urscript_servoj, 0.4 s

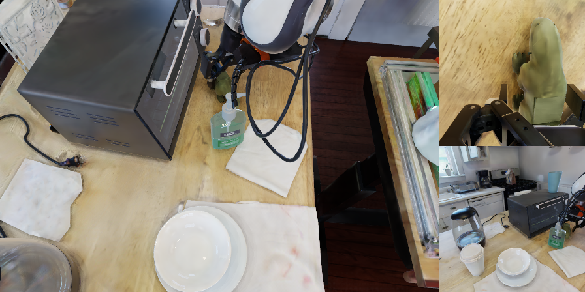R joints -15 19 4 -138 29 167 19, 527 -110 30, 23 9 -97, 83 51 24, 68. Camera 509 346 574, 2 -46 -89, -100 -7 1
servoj([-0.2656, 0.3353, 0.0722, -2.4111, 0.5100, 2.9164, 0.3377])
rq_move(59)

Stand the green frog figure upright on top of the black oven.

servoj([-0.3030, 0.3554, 0.1101, -2.3986, 0.5277, 2.9418, 0.3152])
rq_move(235)
